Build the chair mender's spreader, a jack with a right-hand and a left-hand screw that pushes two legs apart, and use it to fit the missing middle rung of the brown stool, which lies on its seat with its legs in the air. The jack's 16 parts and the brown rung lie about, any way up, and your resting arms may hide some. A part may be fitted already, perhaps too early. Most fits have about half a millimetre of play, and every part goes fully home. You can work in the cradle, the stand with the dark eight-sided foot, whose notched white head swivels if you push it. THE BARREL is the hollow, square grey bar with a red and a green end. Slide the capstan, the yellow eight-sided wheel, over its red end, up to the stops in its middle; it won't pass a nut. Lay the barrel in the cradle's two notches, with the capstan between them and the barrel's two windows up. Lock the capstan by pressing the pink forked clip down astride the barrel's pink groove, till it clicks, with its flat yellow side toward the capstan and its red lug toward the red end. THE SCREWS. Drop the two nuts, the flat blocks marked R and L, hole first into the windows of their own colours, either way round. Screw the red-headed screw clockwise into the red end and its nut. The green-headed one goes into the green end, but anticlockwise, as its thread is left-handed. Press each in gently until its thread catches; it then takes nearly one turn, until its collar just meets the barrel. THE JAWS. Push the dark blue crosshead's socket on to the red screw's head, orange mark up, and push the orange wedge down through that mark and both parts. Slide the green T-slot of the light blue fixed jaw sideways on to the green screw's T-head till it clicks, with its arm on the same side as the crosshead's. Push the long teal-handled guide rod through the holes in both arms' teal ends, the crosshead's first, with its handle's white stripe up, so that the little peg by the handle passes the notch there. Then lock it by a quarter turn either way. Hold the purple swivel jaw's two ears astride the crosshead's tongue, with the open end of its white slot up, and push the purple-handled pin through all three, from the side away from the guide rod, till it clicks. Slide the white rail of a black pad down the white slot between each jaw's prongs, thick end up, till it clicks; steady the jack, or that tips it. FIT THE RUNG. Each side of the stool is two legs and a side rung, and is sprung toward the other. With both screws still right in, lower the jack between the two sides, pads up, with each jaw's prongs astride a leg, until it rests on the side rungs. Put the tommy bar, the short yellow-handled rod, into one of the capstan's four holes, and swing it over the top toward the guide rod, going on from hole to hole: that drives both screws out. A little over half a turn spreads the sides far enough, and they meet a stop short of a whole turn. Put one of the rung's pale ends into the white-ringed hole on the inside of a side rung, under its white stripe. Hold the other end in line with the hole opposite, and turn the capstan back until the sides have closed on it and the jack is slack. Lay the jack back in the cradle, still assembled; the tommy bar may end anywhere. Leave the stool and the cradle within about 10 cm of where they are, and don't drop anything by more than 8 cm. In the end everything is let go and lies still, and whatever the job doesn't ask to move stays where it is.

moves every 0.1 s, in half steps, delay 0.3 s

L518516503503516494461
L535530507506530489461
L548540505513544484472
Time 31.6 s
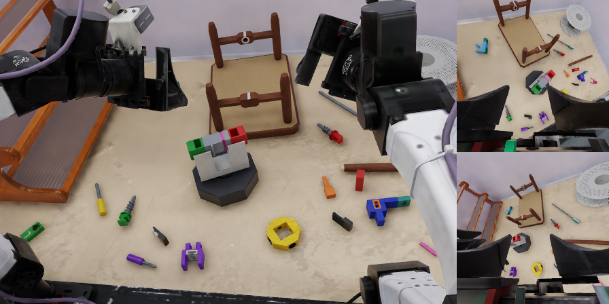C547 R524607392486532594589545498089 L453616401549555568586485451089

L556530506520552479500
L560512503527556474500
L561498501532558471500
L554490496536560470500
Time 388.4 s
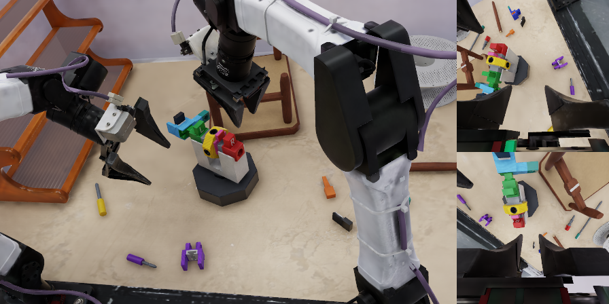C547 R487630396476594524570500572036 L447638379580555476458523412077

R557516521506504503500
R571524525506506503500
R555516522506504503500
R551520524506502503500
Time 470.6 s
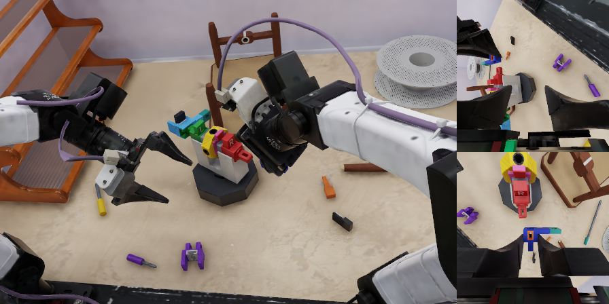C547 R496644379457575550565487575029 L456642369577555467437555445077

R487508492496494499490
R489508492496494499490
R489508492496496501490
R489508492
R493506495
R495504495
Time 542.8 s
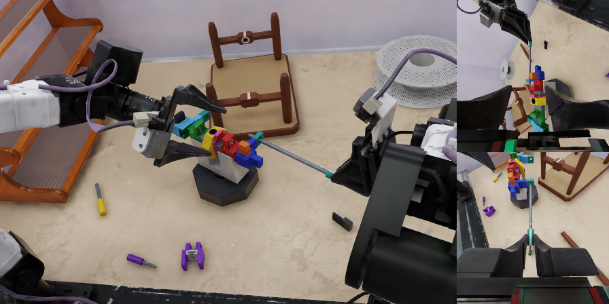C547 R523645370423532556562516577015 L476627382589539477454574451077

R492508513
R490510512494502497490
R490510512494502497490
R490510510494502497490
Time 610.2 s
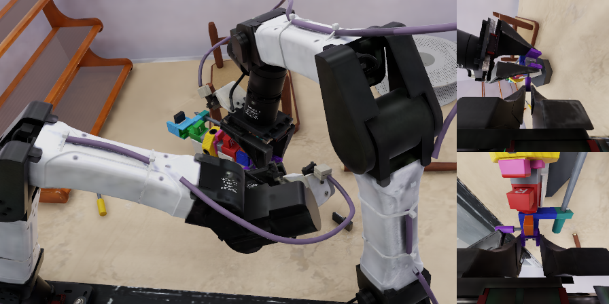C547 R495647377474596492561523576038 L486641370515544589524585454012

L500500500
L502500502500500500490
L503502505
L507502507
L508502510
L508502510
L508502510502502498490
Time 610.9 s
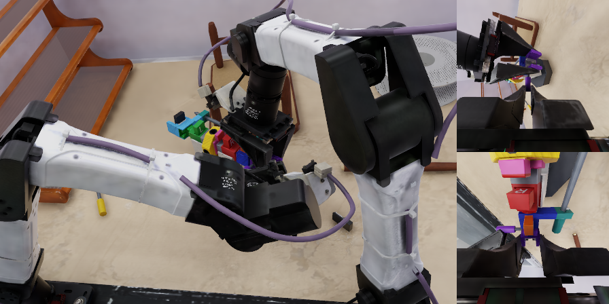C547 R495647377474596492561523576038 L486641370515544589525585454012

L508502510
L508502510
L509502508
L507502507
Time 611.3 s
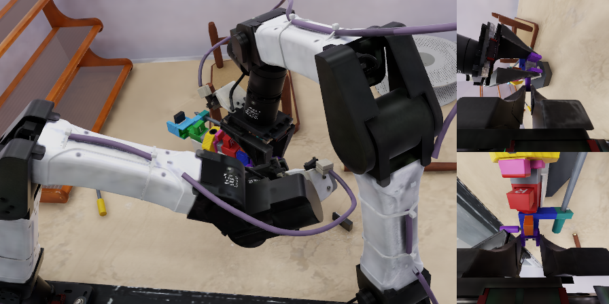C547 R495647377474596492561523576038 L487641372516544588525585453012

L505502505
L500500500500500500490
hold
hold
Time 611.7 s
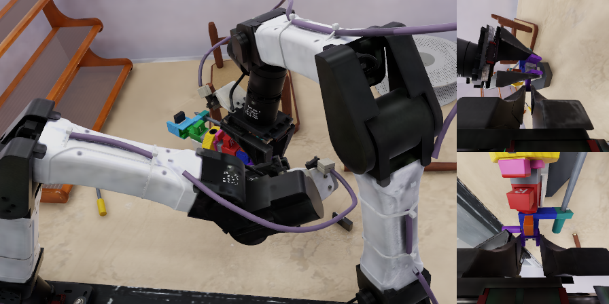C547 R495647377474596492561523576038 L488641372516545588524585453012

hold
R497498495 L502500502
R496496491497500504490 L503500505501498496490
R492496486 L503500505
R491496482493500505490 L505500505501498494490
R490494478491498506490 L507500507501498494490
R489494474491498506490 L507500507501496492490
R485492469488498508490 L509500508501496492490
R484492467486498508490 L511500508502496490490
R483490462484498507490 L511498508502496490490
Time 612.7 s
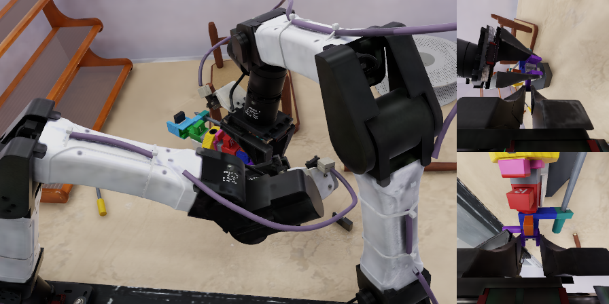C547 R495647377474596492561523576038 L488641372516545588524585453012

R481490458482498509490 L511498508502496490490
R480490454482496511490 L512498510502496488490
R477488449480496511490 L514498511503494486490
R476488445477496512490 L516498511503494484490
R474486440475496514490 L518498513501494484490
R474486440475496514490 L518498513501494484490
R474486440475496512490 L518498513501494484490
R474486440475496512490 L518498513503494484490
R474486440475496512490 L518498513501494484490
R474486440475496512490 L518498513501494484490
R474486440475496512490 L518498513501494484490
R474486440475496514490 L518498513503494484490
R474486440475496512490 L518498513503494484490
R480490454480498511490 L509498506502496490490
R485492463484498509490 L504498501501498496490
R489494470486498508490 L498498498500500500490
R489494470487498506490
R492494476489498506490
R493496480491498504490
R496498487493500503490
R499498492496500501490
R501500496498500502490
R502500498
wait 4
R500500498498500500514 L498498498500500500518
R500500498498500500513 L498498498500500500518
R502500498500500500511 L498498498500500500516
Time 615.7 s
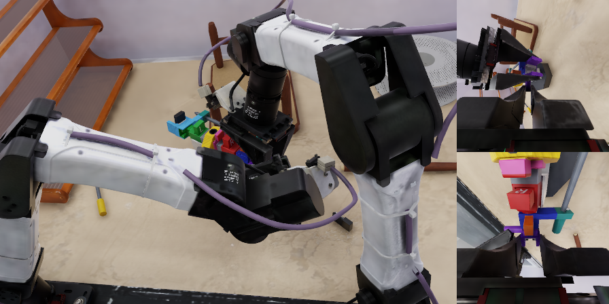C547 R494647377474596492561523576038 L488641373516545588525584452012

R516500481493500495500
R518500481491500492500
R516500479491500492500
R516500479493500493500
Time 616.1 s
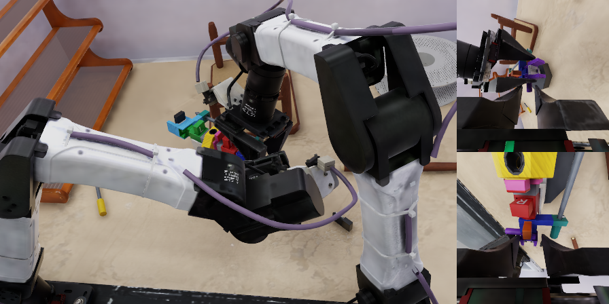C547 R492647379470595495560523577050 L488641373516545588525584452029

R514500480493500493500
R513500484495500495500
R513500486495500495500
R510500492
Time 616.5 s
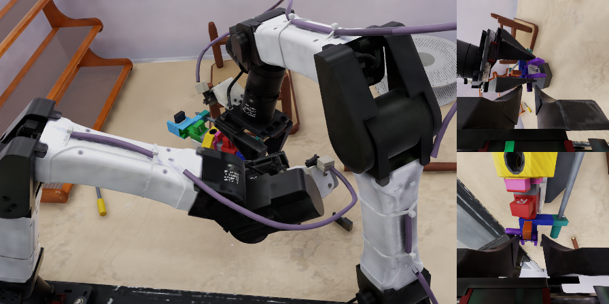C547 R492647379470595494560523577050 L488642373516545588525584452029

R507500493
R505500495
R505500497
hold
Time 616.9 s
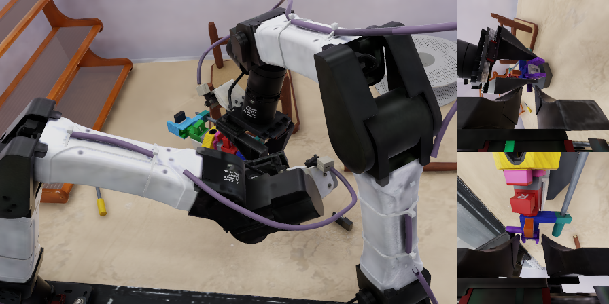C547 R493647377472596492560524576050 L488642373516545588525584452029

hold
hold
hold
hold
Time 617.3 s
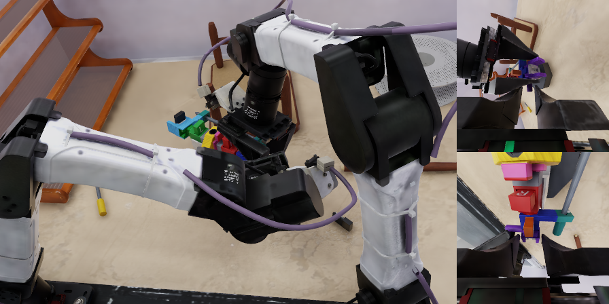C547 R494647377473596491561524576050 L488642373516545588525584452029

R503482505 L499490486
R509464506 L495484471
R513448506 L491476458
R514434513 L489474447
R531454510510504510500 L465462467497502508500
R547476500513508517500 L440452495492504513500
R560492495516510523500 L419444518487506518500
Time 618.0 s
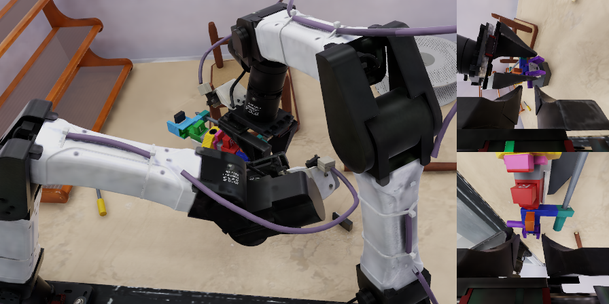C547 R495644376473596490561525576050 L488639369517545587526583452029

R538496501516506521500 L429454520487506516500
R525502509522504524491 L424464516484510519500
R521512510526504527491 L423482510481516527500
R532520502525506529493 L409490508478520533500
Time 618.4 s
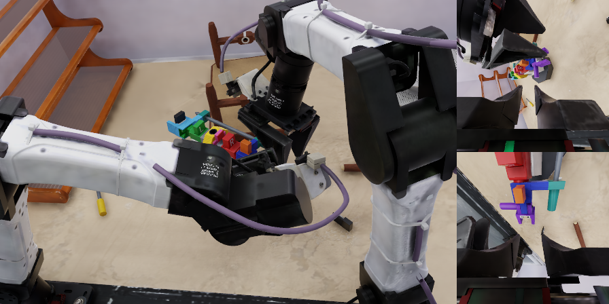C547 R505640374470595494564525572050 L483630367519548586526582449029

R524508513524506525500 L430494505481516527500
R518506515530504524500 L426492503481518525500
R514512513532502524500 L423498500481522525500
R524522500532504526500 L409502498478526529500
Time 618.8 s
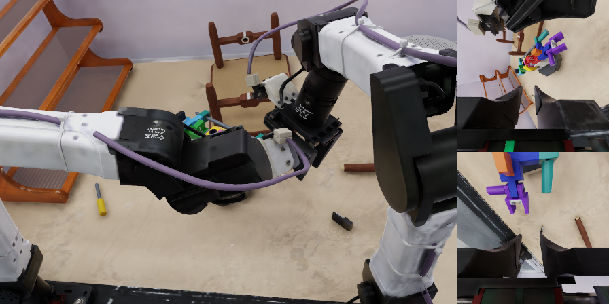C547 R512643370462592503566525570041 L473622369520555581521579442029

R518510511529504522500 L427502499483522525500
R513510517533502520500 L428502495482524521500
R512516514535500519500 L425514490482528523500
R520528502537504521500 L408520489479532527500
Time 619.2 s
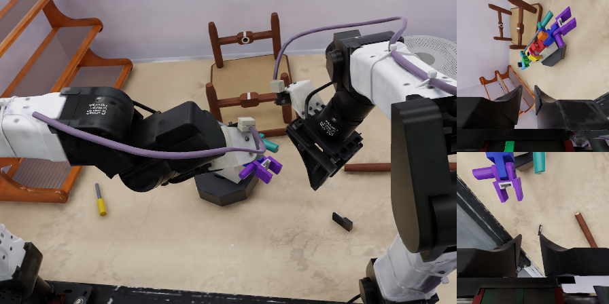C547 R517647367456589514568524569041 L462617370524561576513575435029

R514514511534502516500 L428518491483526523500
R509512516536500515500 L430518485484530519500
R509516516538500513500 L429530479484534521500
R515530505540504513500 L415538476481538525500
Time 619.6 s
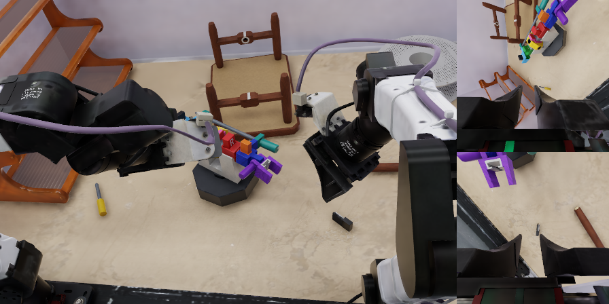C547 R522651364452584526570520568041 L451613370529567569505571430029

R510518510535502510500 L437530480486532520500
R507516516539500509500 L439534477487534518500
R509518518539498507500 L442546471486538520500
R513528508539502507500 L438554470486538520500
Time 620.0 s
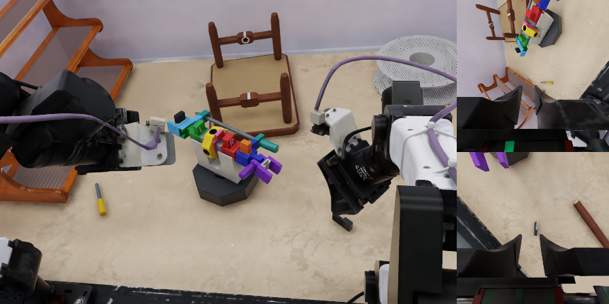C547 R525657361450578538573514567041 L439612368535571562495567426029

R508516512533500506500 L450544473489534516500
R500496522528496505500 L464542473489532514500
R497486528522492504500 L476546475491530517500
R495486526515494505500 L480548476491526517500
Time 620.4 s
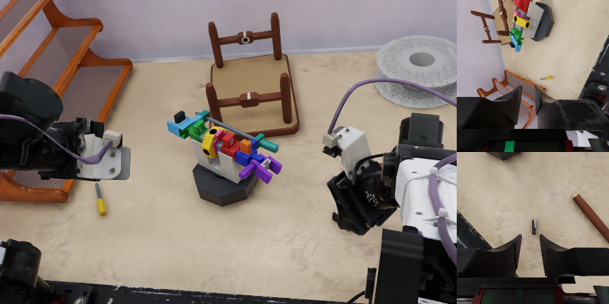C547 R528663358451572549576507565041 L428613366542573554485565425029

R494488519511494506500 L484548477493524517500
R495490517509496506500 L488542479494522513500
R495492515509496506500 L489540482494520513500
R496492513507496505500 L491538482494520513500
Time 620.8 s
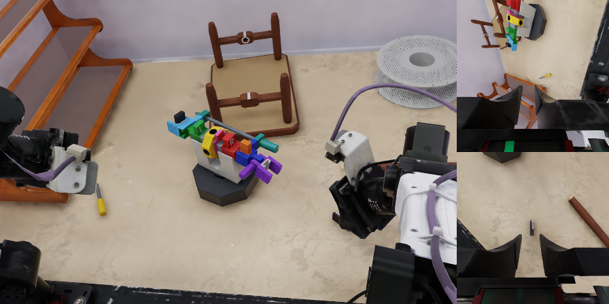C547 R528663359451568554575502566041 L422614363548573549478564426029

R498494510506498503500 L493538482494518513500
R497498506 L493538482494518513500
L497536485494514513500
L502534488494512511500
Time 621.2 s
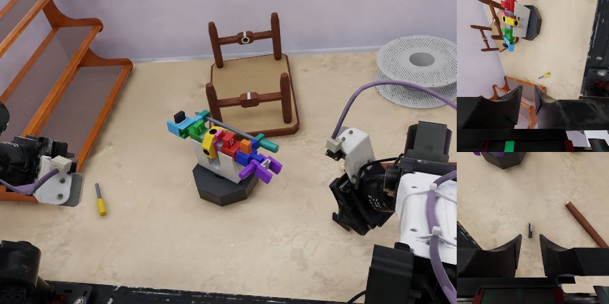C547 R528661361449565556574500567041 L419615362551573546474564428029

L506532491494510511500
R499502496 L507532493494508511500
R499502496 L509528494494508511500
R501502496 L509528494494508511500
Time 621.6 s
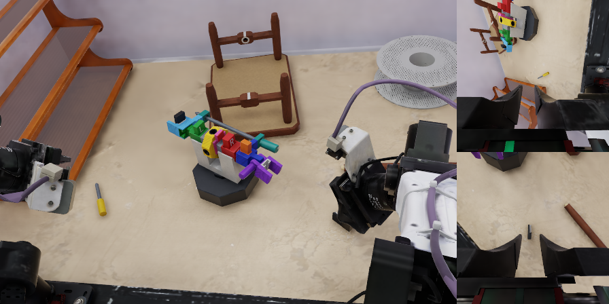C547 R528661362448564556574500568041 L418616361552573544471563428029

R499502496 L509524494494508509500
R501502496 L509516496497504506500
R499502496 L509508498
R501502496 L506500499
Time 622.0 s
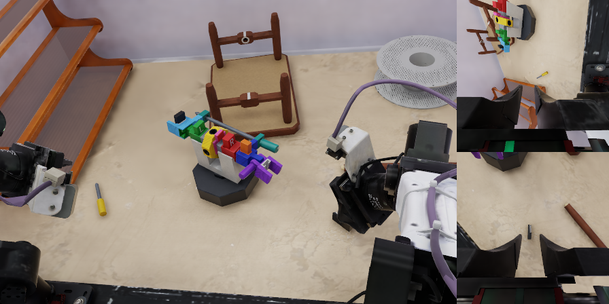C547 R528661362448564556574500568041 L418619360550575542468562428029

L504496501
L504496501
L504496501
L504496501
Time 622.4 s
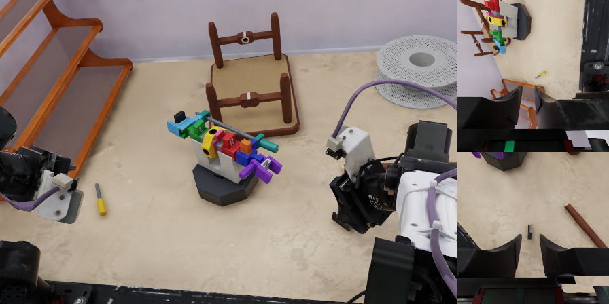C547 R527661362448564556574501568041 L418621360548578540465559428029

hold
hold
hold
hold
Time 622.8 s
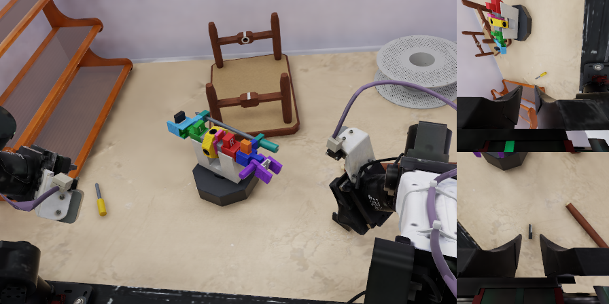C547 R527662361448565556574501568041 L419620360549577540465560428029

hold
R500512498491502492492
R501524496484504487492
R503534494477506480494
R511540498474508477500
R516538503483510481500
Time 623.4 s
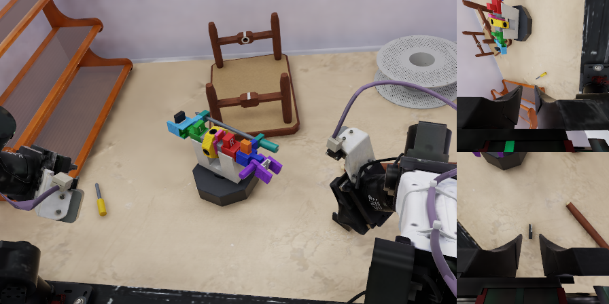C547 R527662361448566555574502567036 L419620360550577540466560428029

R519534508491510484500
R518524513500508488500
R513512517506504491500
R511510518507502493500
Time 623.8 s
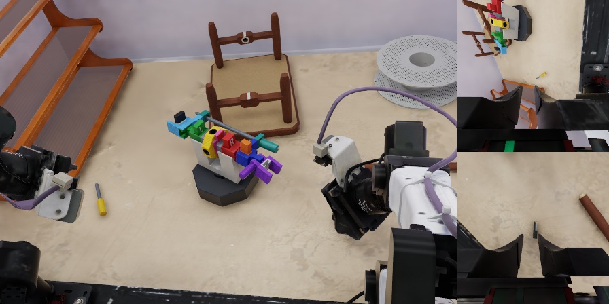C547 R526668358453576545574506567033 L419620360550577540466560428029

R509512516505502495500
R508516514505502495500
R508518514505502495500
R508512514505502495500
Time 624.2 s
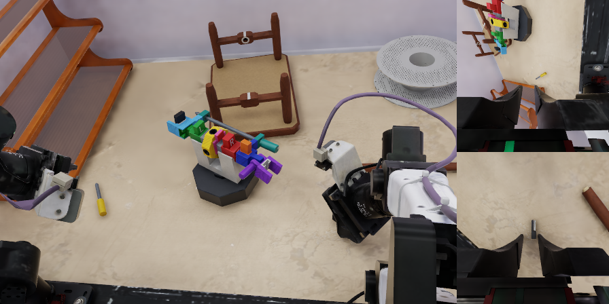C547 R527671358456577546576505565033 L419620360550577540466560428029

R507504516505500495500
R506504509
R505504507
R505504507
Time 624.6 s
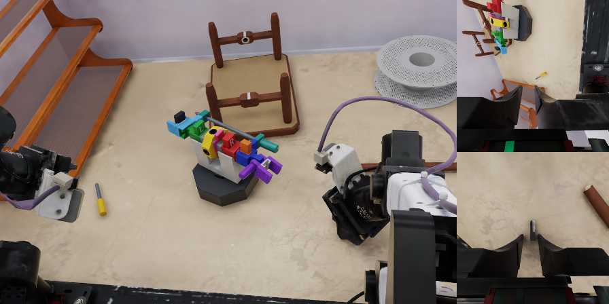C547 R527673359457577547576504565033 L419620360549577541466560428029

R505504507
R505504505
R504504503
R504502501
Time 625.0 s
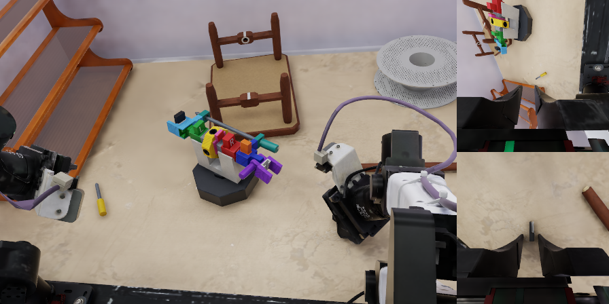C547 R527673360457577547576503565033 L419620360549577541466560428029

R502504498
R500504498
R500502498
R500502498498500500468
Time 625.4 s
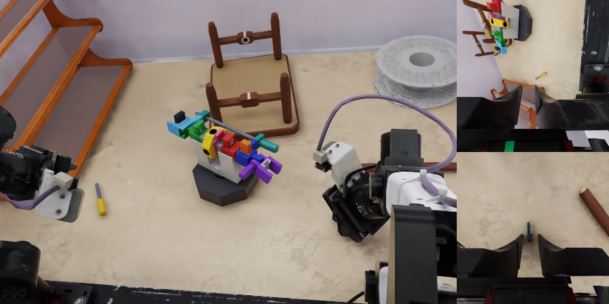C547 R528673360458577548576501565033 L419620360549577541466560428029

R501502496498500500468
R499502494498500502479
R498502491498500502492
R498504491495500503492
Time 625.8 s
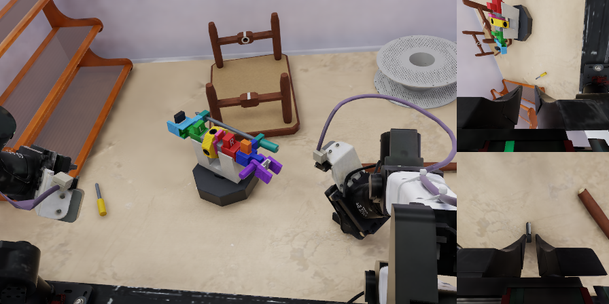C547 R528673361459577549576500565016 L419620360549577541466560428029

R498504491495500503492
R498488491
R495470493
R495456495
R496442501502500502492
R500444512508500499492
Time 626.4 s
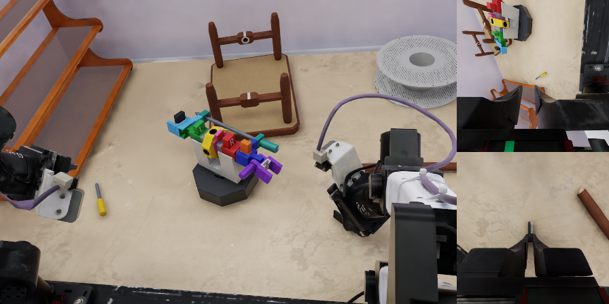C547 R528673361459577548576501565009 L419620360549577541466560428029

R501456516510500500492
R502472513506500501492
R501478514506500501492
R503476519508500499492
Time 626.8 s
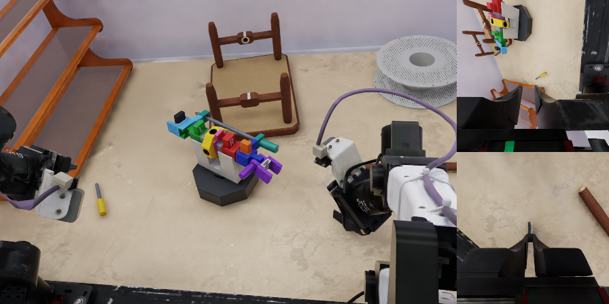C547 R528669359458578546576503565009 L419620360549577541466560428029

R502474523510498500492
R502476521510500500492
R501484514508500499492
R499492506
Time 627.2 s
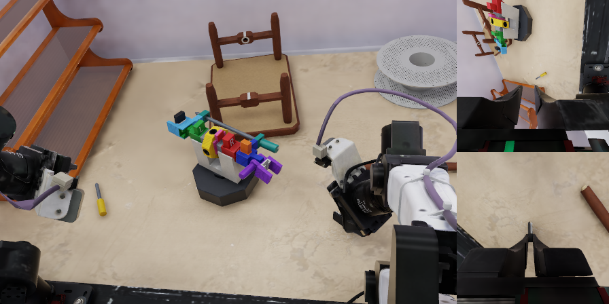C547 R527668358458579545576504565009 L419620360549577541466560428029

R497496504
R499498504
hold
hold
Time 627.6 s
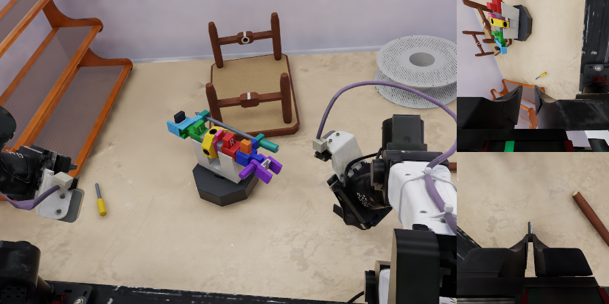C547 R528666360458578547576502565009 L419620360549577541466560428029

R497494504499492494492 L528492505493498493500
R497488508498486487492 L557482510488494486500
R498484510496482479492 L585474516484490479500
R504490503494484479492 L583476511486494479500
R509498496491484474492 L587476514482494474500
R512500492491484472492 L588474518483492470500
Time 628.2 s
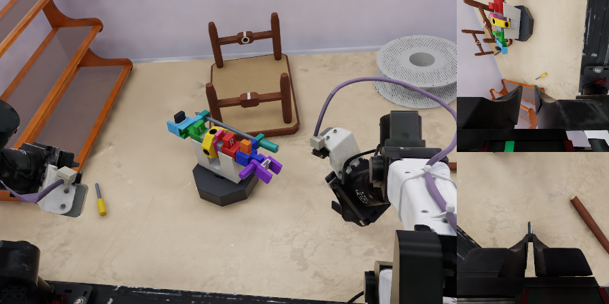C547 R527664362458577547574500567009 L421619361549577540469559426029

R509496494489480470492 L597468526482490466500
R511498494491484474492 L586470520485492469500
R513498494491484472492 L587474522483494468500
R514498492491484470492 L586474528483494468500
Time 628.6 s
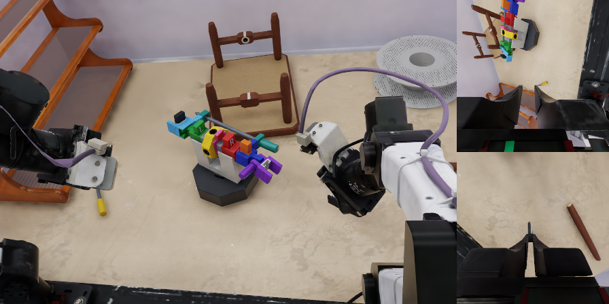C547 R526661363461581543567494574009 L432617364553576538476556421029

R509494494492480468492 L593466535484492465500
R511496494493484472492 L582466529487496469500
R513496494493484470492 L584472532487496469500
R515498495493482470492 L583472538488496467500
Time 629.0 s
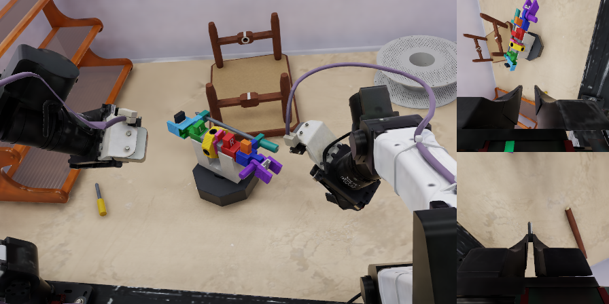C547 R525659364465586538560489579009 L443616369557574536485552416029

R511494496494478466492 L591470549486494465500
R513494496495484471492 L578472541489498470500
R513494496495482471492 L578472543490498468500
R515494497496482469492 L577470547490500468500
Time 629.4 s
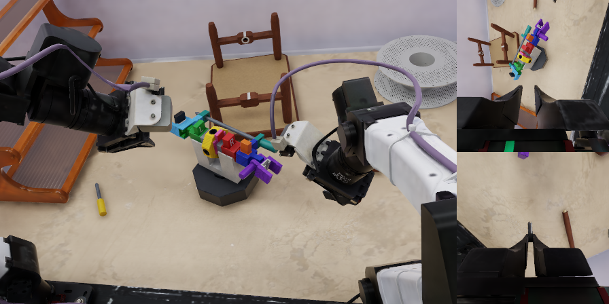C547 R525657365471589535551484585009 L454614375562570534494548412029

R513490498496480467492 L585470558488498465500
R513494496497482471492 L572474550491498470500
R515492497497482471492 L570476551492500468500
R515492497498482469492 L568474553492500468500
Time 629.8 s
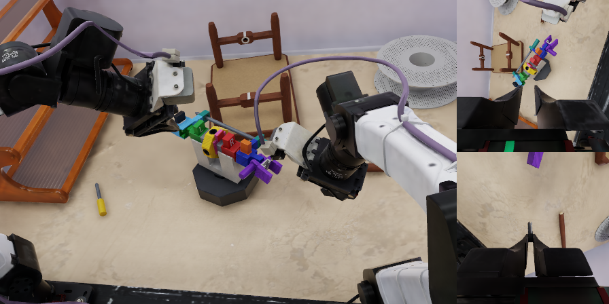C547 R524655365477592532541479589009 L463614382568566533502543410029

R510488500498478465492 L575472569492500464500
R510490500498482469492 L565474557493500470500
R512486502498478465492 L547476531496504477500
R511482504501474460492 L529472507499506482500
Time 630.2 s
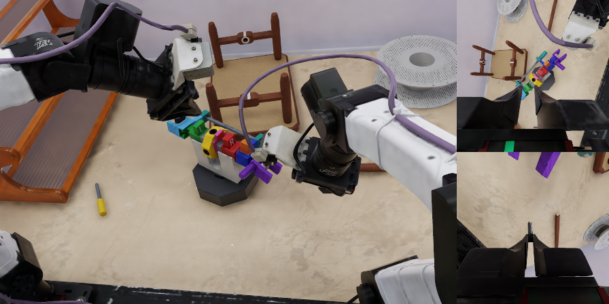C547 R523653366483594531530475592009 L472614391573560533509539408029

R505476505502466454492 L520468500501506484500
R503472507505464450492 L514472501501504486500
R504470509505464448492 L512474500500504488500
R506470511508466447492 L512476500500504488500
